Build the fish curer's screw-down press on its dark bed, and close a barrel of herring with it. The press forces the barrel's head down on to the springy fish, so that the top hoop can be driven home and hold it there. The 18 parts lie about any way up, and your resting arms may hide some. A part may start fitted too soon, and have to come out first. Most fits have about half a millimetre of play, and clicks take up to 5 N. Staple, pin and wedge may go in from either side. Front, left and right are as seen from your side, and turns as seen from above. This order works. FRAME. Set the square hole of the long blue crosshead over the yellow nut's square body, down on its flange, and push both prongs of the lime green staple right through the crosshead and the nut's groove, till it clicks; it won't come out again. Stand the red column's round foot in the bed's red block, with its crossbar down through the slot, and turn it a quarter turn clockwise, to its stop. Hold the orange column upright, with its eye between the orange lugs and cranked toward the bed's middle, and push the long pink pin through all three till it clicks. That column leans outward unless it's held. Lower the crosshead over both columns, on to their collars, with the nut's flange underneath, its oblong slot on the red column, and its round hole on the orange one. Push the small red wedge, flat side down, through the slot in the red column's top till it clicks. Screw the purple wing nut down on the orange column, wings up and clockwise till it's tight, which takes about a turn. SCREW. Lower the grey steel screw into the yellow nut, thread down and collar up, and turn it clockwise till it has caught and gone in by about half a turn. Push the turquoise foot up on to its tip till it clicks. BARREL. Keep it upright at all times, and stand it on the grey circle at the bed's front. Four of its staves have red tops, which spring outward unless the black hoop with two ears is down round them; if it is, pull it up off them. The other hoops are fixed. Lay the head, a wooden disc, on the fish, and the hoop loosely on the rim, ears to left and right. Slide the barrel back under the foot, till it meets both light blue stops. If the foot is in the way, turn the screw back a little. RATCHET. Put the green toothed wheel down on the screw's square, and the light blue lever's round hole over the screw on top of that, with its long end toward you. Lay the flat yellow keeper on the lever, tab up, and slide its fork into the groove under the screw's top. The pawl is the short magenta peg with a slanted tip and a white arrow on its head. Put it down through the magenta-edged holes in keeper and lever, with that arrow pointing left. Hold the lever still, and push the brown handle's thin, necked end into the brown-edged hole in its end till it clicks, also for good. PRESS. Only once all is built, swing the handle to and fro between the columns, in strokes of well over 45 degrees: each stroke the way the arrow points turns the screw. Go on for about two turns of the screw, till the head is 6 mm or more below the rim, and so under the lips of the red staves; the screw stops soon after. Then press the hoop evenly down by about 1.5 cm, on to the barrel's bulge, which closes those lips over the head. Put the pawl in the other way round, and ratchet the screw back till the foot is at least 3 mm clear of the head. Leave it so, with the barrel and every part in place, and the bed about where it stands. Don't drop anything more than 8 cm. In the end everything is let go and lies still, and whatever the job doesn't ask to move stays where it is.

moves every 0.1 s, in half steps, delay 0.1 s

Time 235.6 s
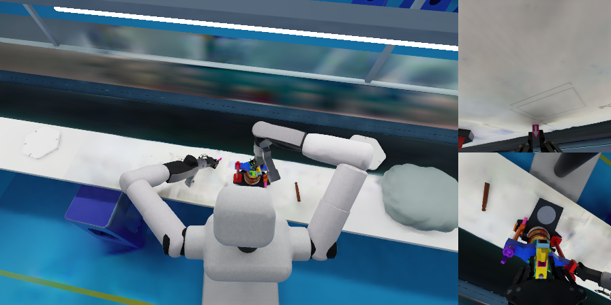C562 R527762366501600497405500468025e587666328 L474821404547575547429500571011e405716330

hold
hold
R502490500 L498492500
R502480500 L500482500
R508450502500502500500 L500456502500500498490
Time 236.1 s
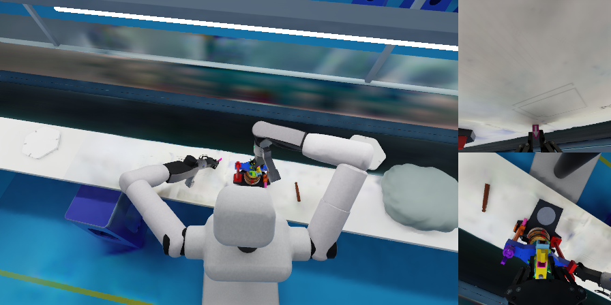C562 R527761365501600497405500468025e587665328 L474821404547575546429500571011e405715330

R514426505 L500434504500498498490
R564456505500510500509 L500418498490486491490
R610498498496518498509 L502410492481474483490
R626542488492520498506 L501406490479468477490
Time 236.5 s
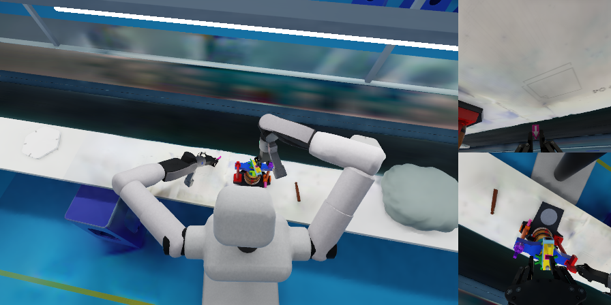C562 R535753364502600494404500472030e592662323 L474810402547576544425508565011e400710326

R614562488494518500500 L501406486477466475490e460486454
R599586483492516502500 L499408484475464475490e463492452
R589598483492514500500e575586488 L501408484475464475490
R579608482492514500500e566596493 L501410482475464475490
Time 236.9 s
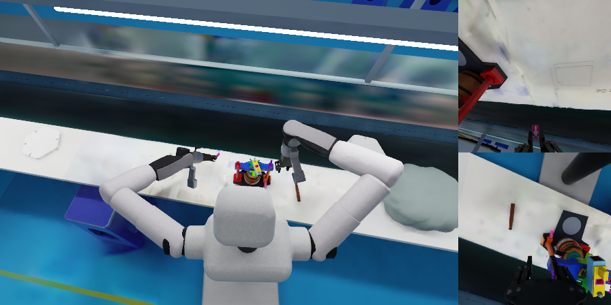C562 R560769362503599490401501483033e608674318 L474791397549577541414535537011e392706317

R571614482492514502500 L501408484475464475490
R565620483492512502500 L505414484473466477490
R563622487492512500500 L511418483473466477490
R557616485492510500500e526586493 L517426483475464479490e489500479
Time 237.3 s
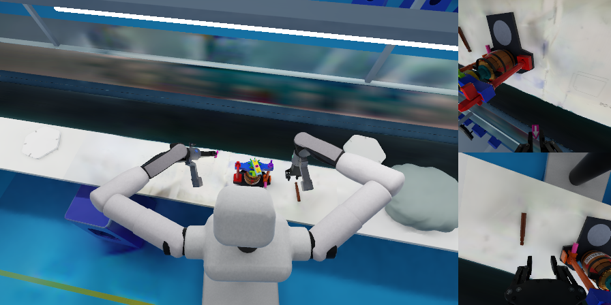C562 R572789361502599487401501490033e617688316 L474777392551577538415553508011e389704311

R553608487494510500500e522584491 L521432483475464479490e491502482
R541590488494510502500 L531442478471466479490
R535574488494508500500 L533448480471464479490
R526548495 L537446480473464481490
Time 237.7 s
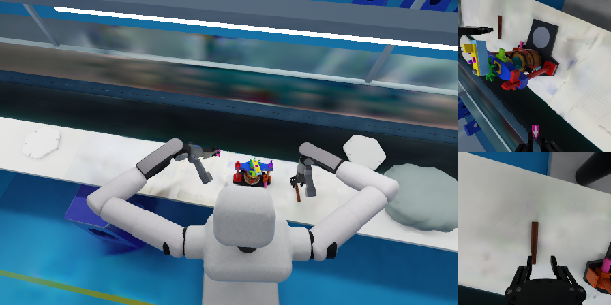C562 R583810359501599483400500495033e620702316 L480765387553577535429563469011e387703308

R516530497 L537448478471466481490
R506512502 L539448478471466481490
R502504502 L539450480471464481490
L547454476471466481490
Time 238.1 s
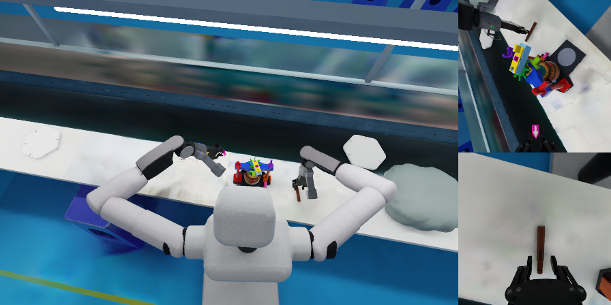C562 R584814358501598482400501496033e620704316 L486757383555577531447561441011e388701309

R500498504 L551460477471466481490e511506521
R502498504 L559470475471466483490e518510531
R502498504 L567478473469466484490
R502500504 L573482472467466484490
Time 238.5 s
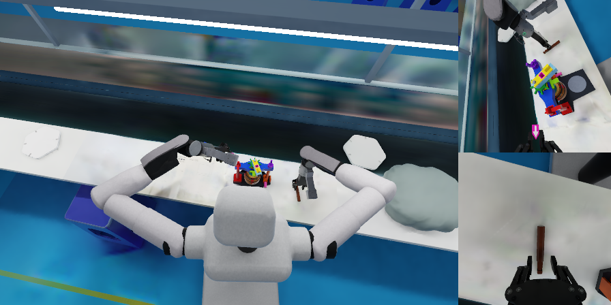C562 R584814358501598482400501496033e620704316 L498750377557577528477548415011e391702315

L575484474467466484490
L575486474469466486490
L575488472469466486490
L577488472469466484490e555556553
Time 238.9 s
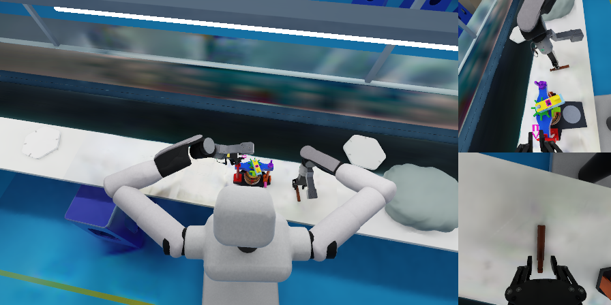C562 R585814358501598482400501496033e620704316 L510748373558577525503529404011e398705324

L577488472467466484490
L561506477473476485490
L545522486481484489490
L520530495490490495490e510506505
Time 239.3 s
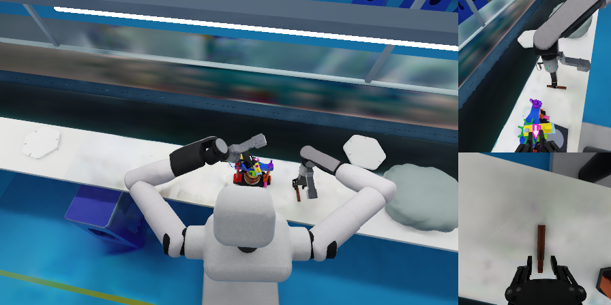C562 R585814358501598482400501496033e620704316 L523748368561576523525508404011e408717332

L508524498e494476500
L496510506
hold
L500496504
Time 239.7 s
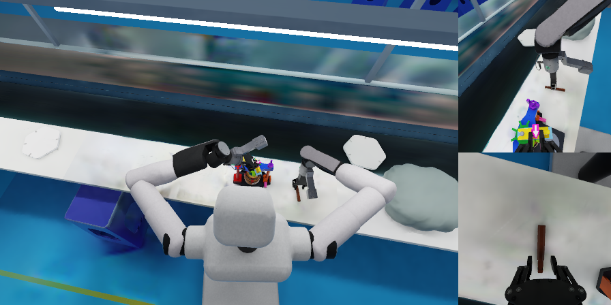C562 R585814358501598482400501496033e620704316 L525753367561576522528505404011e408717333

L500496502
L500496502
L500496502
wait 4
L500504500
L498508500
L496510500e494472500
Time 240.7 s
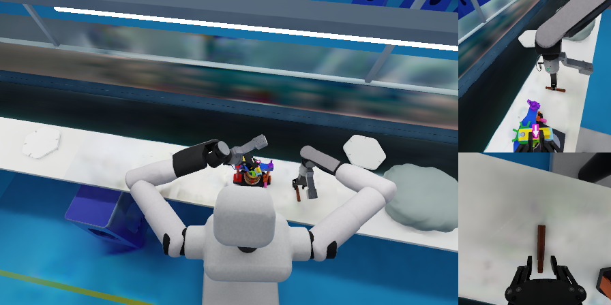C562 R585814358501598482400501496033e620704316 L525752368561576522528505404011e408716333

L498512498e494464500
L494510500500500504490
L496510498
L498508500
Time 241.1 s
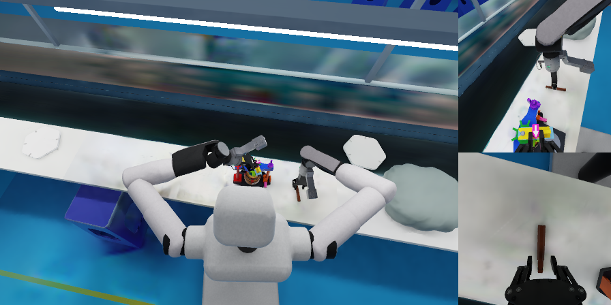C562 R585814358501598482400501496033e620704316 L524754368561576522528505404011e407712332

L498508500e498474500
L498510500e496468500
L494510502
L496510498
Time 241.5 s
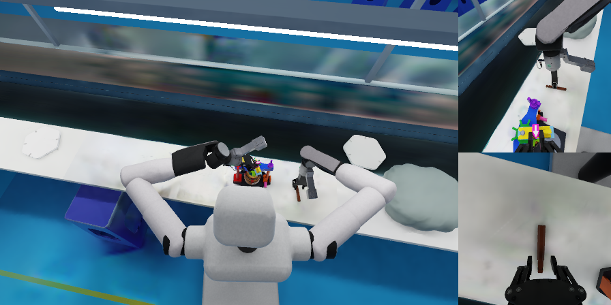C562 R585814358501598482400501496033e620704316 L524755368561576522528505404011e406709332

L496510498
L498510498
L498512498e498484500
L498514498e500482500
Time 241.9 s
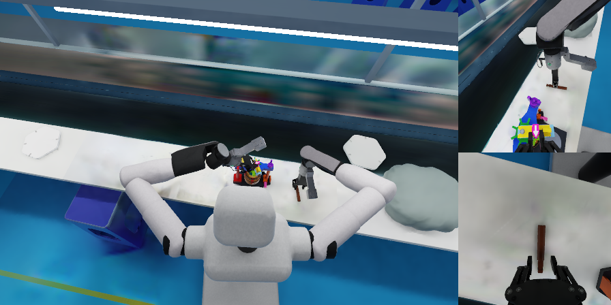C562 R585814358501598482400501496033e620704316 L524757368561576522528505404011e406708332

L498512500
L500510498
L500508500
L500508500
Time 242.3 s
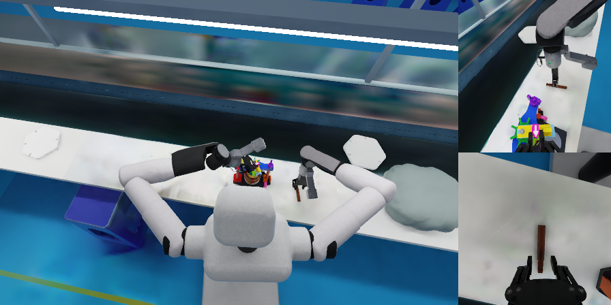C562 R585814358501598482400501496033e620704316 L524758368561576522528505404011e406706332

L500510500
L500512500
L500512498e502490502
L500508498e502488502
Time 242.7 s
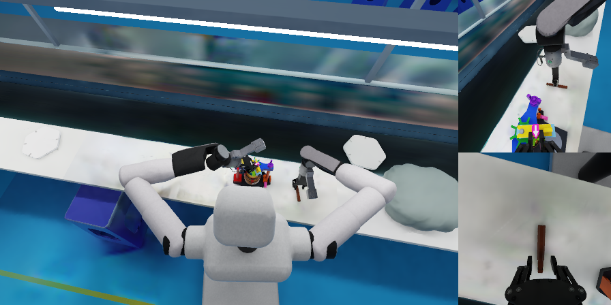C562 R585814358501598482400501496033e620704316 L524760368561576522528505404011e406707332

hold
hold
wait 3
L500500500500500500514
L500500500500500500513
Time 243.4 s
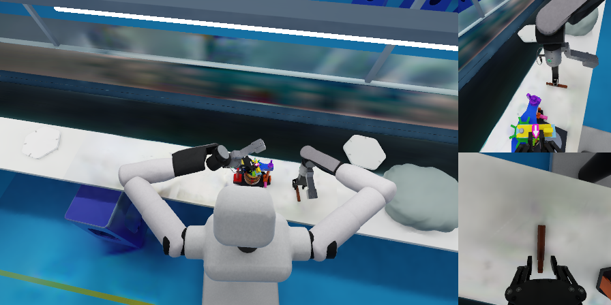C562 R585814358501598482400501496033e620704316 L524760368561576522528505404012e406705332

L500500500500500500511
hold
hold
hold
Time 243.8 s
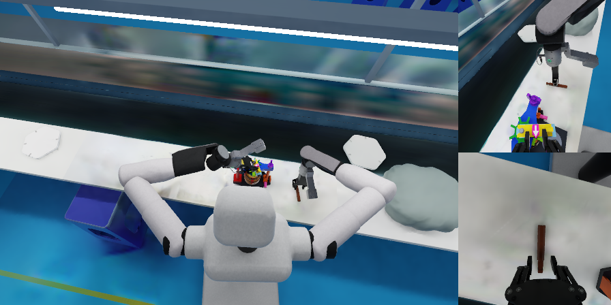C562 R585814358501598482400501496033e620705316 L524760368561576522528505404023e406705332

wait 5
R500506498
R500512498
R500524496
R498534494500502502500
R498536492
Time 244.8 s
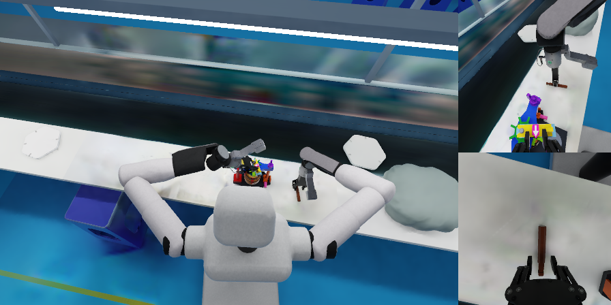C562 R585817358501598483400500496033e620706316 L524760368561576522528505404023e406705332

R500532492
R498524494
R498518496
R498510500
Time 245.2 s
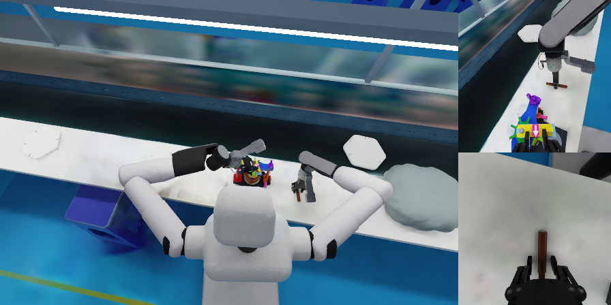C562 R585823356500598482400500497033e619709317 L524760368561576522528505404023e406705332

R498504500
R498500502502500500467
R498500502502500500467
R498500500500500500478
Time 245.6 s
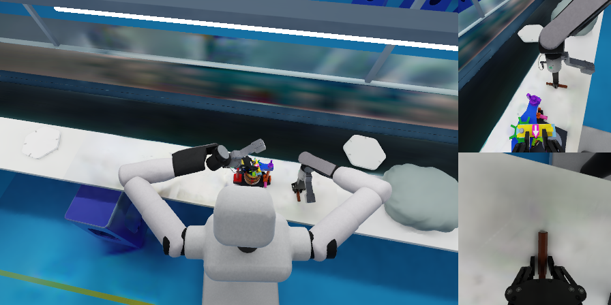C562 R585824357500599483400500497015e619709317 L524760368561576522528505404023e406705332

R498500500500500500486
R498500500500500500486
R500500500500500500486
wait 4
R500492500 L496494498
R500482500 L490488497
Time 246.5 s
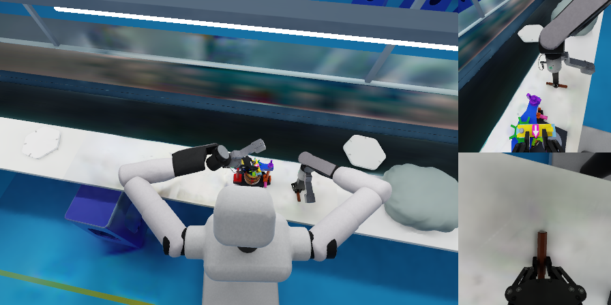C562 R585824356500598483400500497015e619709317 L524760368561576522528505404023e405705332

R498460500 L472468491
R496442500 L457452486
R472428495502494500490 L427482492500502504500
R449422489504490500490 L404520495498504506500
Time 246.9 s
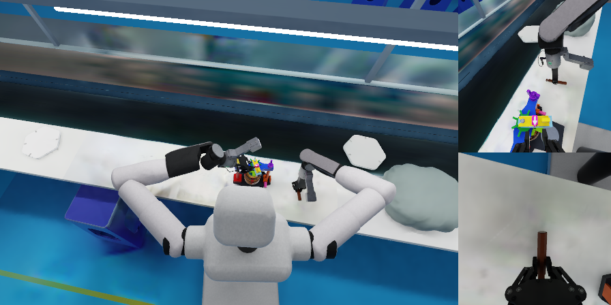C562 R583815355500598482400500497015e620705315 L517755366561577521527505404023e400703326

R423416480504488500490 L386554498494502508500
R413412476504488500490 L388562498494502508500
R405410477506484502490 L388568498494500508500
R407412477506484502490 L388566498492500508500
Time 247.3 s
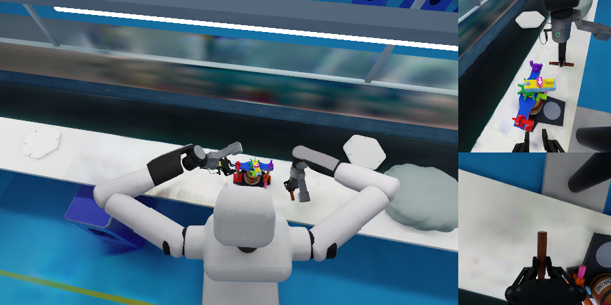C562 R568799350502599483400500490015e619697316 L496764366557580518524505403023e389703312

R407412475506484500490 L386568498492500508500
R407412477506484500490 L386566502494500508500e475520435
R407412477506484500490 L396562499494500508500e481518447
R407412477506484500490e437420527 L406558499492500506500
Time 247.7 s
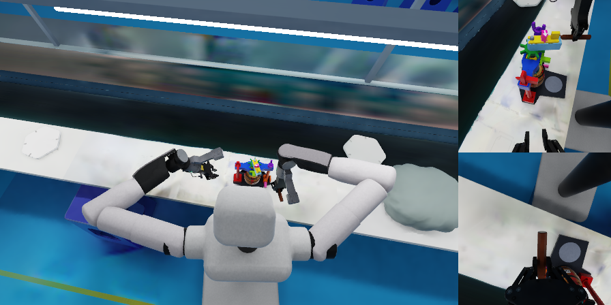C562 R547780344502599486402500480015e611685321 L472778365552584513521503402023e383705299

R415426486506486500490e429420526 L424546498494500506500
R428440500508488498490 L436538499496500504500
R457472512506492498490 L460524498
R483498521 L472518499498498502500
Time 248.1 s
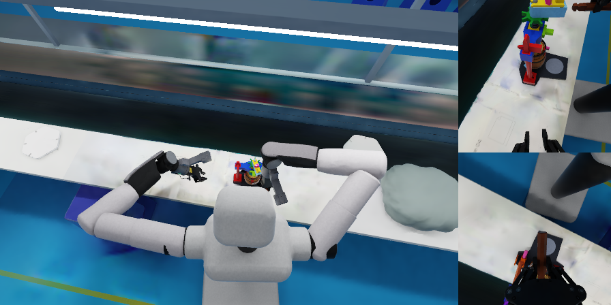C562 R534769341504599488404500473015e601675325 L461785365550586511520501402023e382706294

R497506514e480480501 L486508499
R498504504e486478497 L494504498
R504498506
R502498504
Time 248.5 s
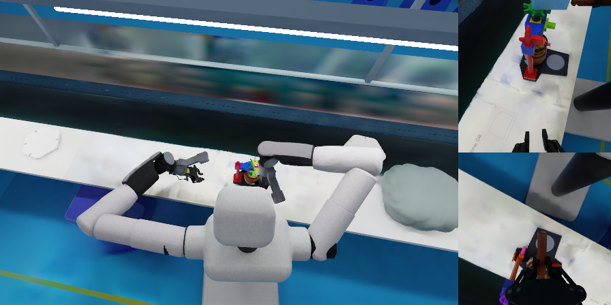C562 R532770343504599489404501472015e597672326 L458786365549586511520500402023e382706293

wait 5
R498500502
R496500506
R496500508e480476497
R496502504e480472495
R502498508
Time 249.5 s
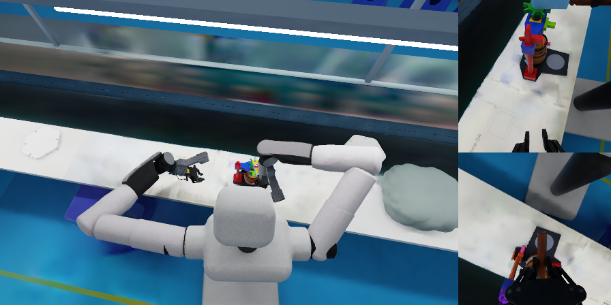C562 R532770344503599489404500472015e596670326 L458787365549586511520500402023e382706293

R500500508
R498500508
R498500506e488488499
R498502504e488488499
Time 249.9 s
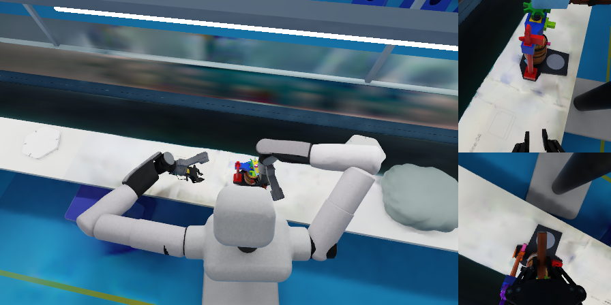C562 R531770346504599489404501472015e594668326 L458787365549586511520500402023e382706293

R500498508
R498498508
R498500508
R498500506
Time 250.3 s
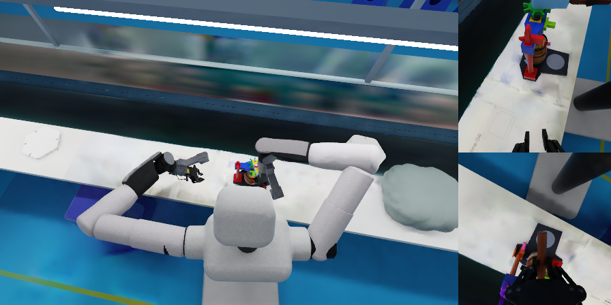C562 R531769347504599489404501472015e593667326 L458787365549586511520500402023e382706293

R498500506498500500490
R498500506
R498500508
R498502504
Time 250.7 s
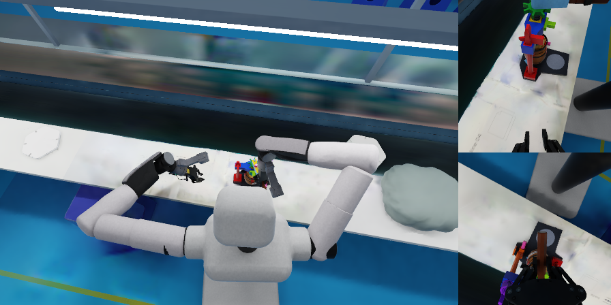C562 R531769349504599489404501472015e592667327 L458787365549586511520500402023e382706293

R498502504498500500490
R498500506
R498500508
R498500506498500500490
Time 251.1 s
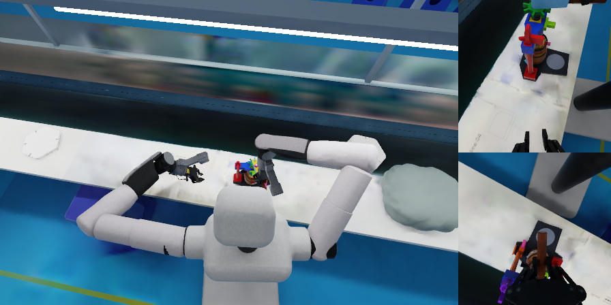C562 R531769350504599488404500472015e591667327 L458787365549586511520500402023e382706293

R498500504
R498500506
R498500506
R498500506498500500490
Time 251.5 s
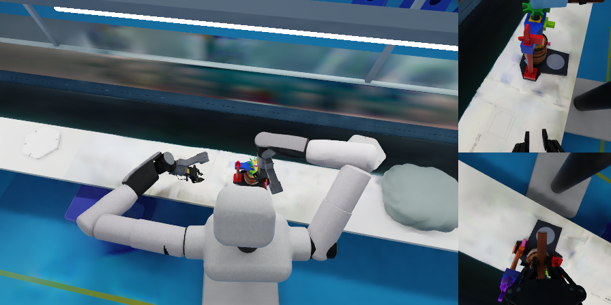C562 R530769351503599488404500472015e591667328 L458787365549586511520500402023e382706293

R498500506
R498502506e488496503
R498502506498500498490e488494503
R499498510
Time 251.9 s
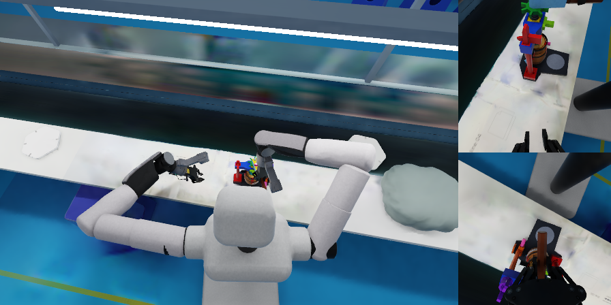C562 R530769352503599486404499472015e590667328 L458787365549586511520500402023e382706293

R499498510
R498500508
R498502506498502500490
R498502508
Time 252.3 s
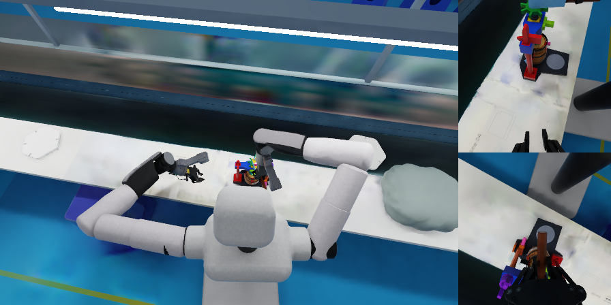C562 R530768354504599485404500472015e588667329 L458787365549586511520500402023e382706293

R500500508
R500500508
R500500506
R498502508498500500490
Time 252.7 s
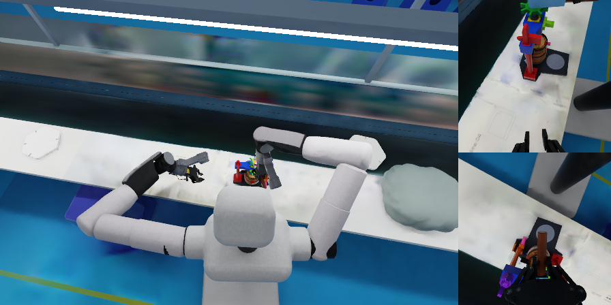C562 R530768355504599485404499473015e587667329 L458787365549586511520500402023e382706293

R499500510
R501500514
R500500500500500500490
hold
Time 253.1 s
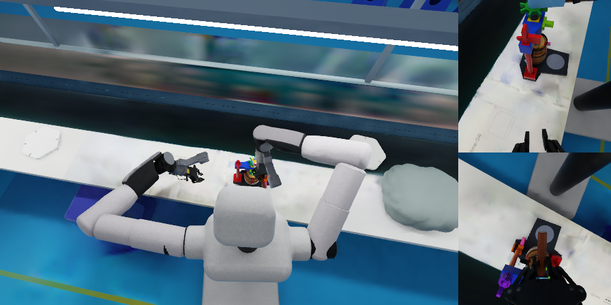C562 R529768355504598483404499472015e587668330 L458787365549586511520500402023e382706293

hold
hold
hold
R500502500
R502502496504500502490
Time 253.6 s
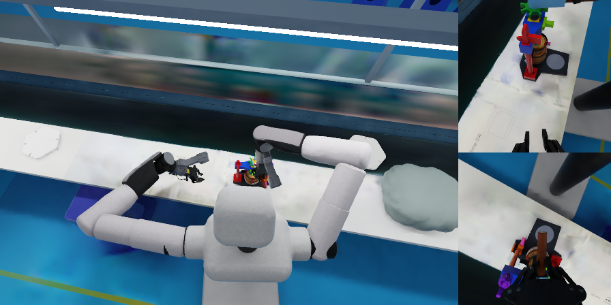C562 R529768355504598483404499472015e587668330 L458787365549586511520500402023e382706293

R502504494
R500502492504500502490
R498502494502500500519
R500500494500500500519
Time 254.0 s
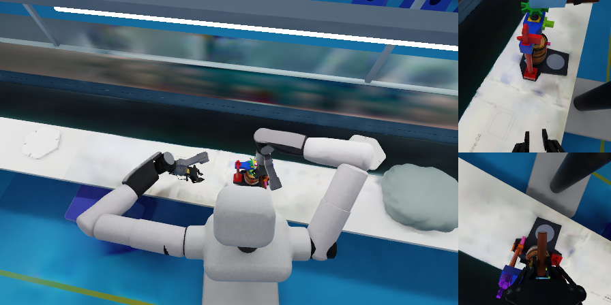C562 R529769354503599486404499472016e589668329 L458787365549586511520500402023e382706293

R500500496500498500516
R500500496500498500505
hold
hold
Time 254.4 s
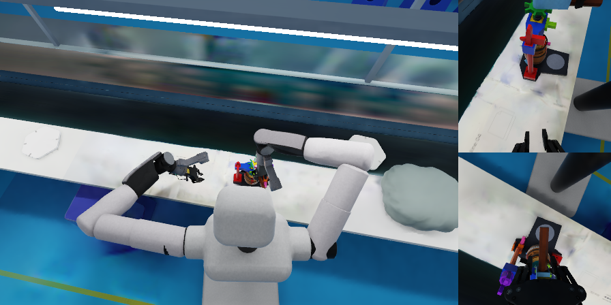C562 R529769354503599487404499472033e589668329 L458787365549586511520500402023e382706293

hold
hold
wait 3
R500502498502504500500
R500506498506510502500
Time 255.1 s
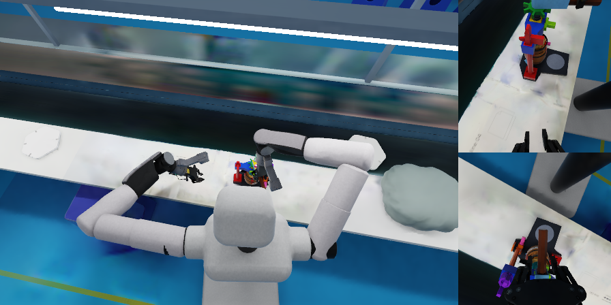C562 R529769354503599487404499472033e590667328 L458787365549586511520500402023e382706293

R502512494514518501500
R503516490520524501500
R503512488516518501500
R506508492510512499500
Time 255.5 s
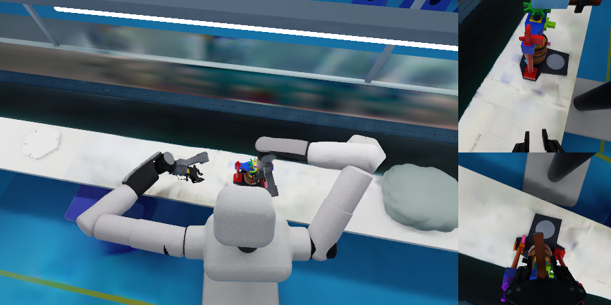C562 R529771352500600498401500486033e592667327 L458787365549586511520500402023e382706293

R484504495504518500500e496508508
R462502492502526500500e479506517
R420504502500546500500
R395504517500562498500
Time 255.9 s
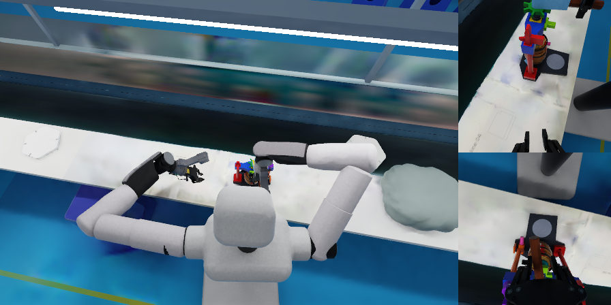C562 R524771351500600499400500503033e589667328 L458787365549586511520500402023e382706293

R392504546502568498500
R403506563502568498500
R435506561500554500500
R460506546500536500500
